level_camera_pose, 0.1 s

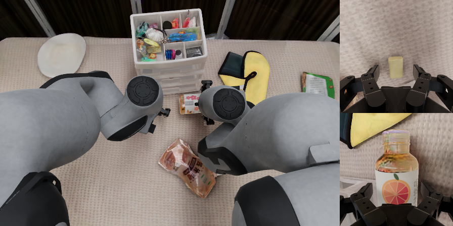R 118 803 349, -3 91 41, 6 41 -91, 85. L -68 810 329, -3 96 26, -94 -12 33, 60. Camera 834, 0 93 36, 100 0 0
R530701337497591541506541409085 L483702332497596526406488533060

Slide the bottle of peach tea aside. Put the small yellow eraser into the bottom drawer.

R530700337497591541506541409085
